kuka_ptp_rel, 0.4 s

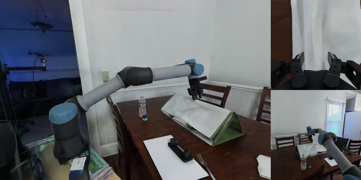R joints -209 -25 23 -94 -102 87, 830 -369 207, 0 -24 -97, -89 44 -11, 52. Camera -125 -614 485, 70 68 -22, 69 -73 -5

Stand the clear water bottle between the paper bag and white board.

PTP_REL {A1 0.00, A2 -1.64, A3 0.42, A4 1.21, A5 0.00, A6 0.00}
GRIP(56.4)
